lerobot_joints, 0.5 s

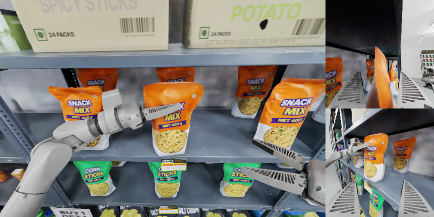R joints -128 -27 59 -142 57 2 54, 316 -227 111, 66 74 -14, 74 -67 0, 119. L joints 52 29 -7 -128 -48 26 -53, 467 -2 220, 28 -93 22, -96 -29 1, 103. Base. Camera 57 24 420, 87 0 -50, -1 -100 -2
{"right_j1.pos": -128.0, "right_j2.pos": -27.5, "right_j3.pos": 59.0, "right_j4.pos": -141.9, "right_j5.pos": 56.7, "right_j6.pos": 1.9, "right_j7.pos": 53.7, "right_grip.pos": 99, "left_j1.pos": 52.2, "left_j2.pos": 29.1, "left_j3.pos": -7.1, "left_j4.pos": -127.5, "left_j5.pos": -47.9, "left_j6.pos": 26.5, "left_j7.pos": -52.6, "left_grip.pos": 86, "forward.pos": 0.0, "left.pos": 0.0, "turn_left.pos": 0.0}

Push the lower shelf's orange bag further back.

{"right_j1.pos": -128.0, "right_j2.pos": -27.5, "right_j3.pos": 59.0, "right_j4.pos": -141.9, "right_j5.pos": 56.7, "right_j6.pos": 1.9, "right_j7.pos": 53.7, "right_grip.pos": 100, "left_j1.pos": 64.3, "left_j2.pos": 34.5, "left_j3.pos": -29.1, "left_j4.pos": -136.5, "left_j5.pos": -54.0, "left_j6.pos": 33.9, "left_j7.pos": -55.7, "left_grip.pos": 100, "forward.pos": 0.0, "left.pos": 0.0, "turn_left.pos": 0.0}
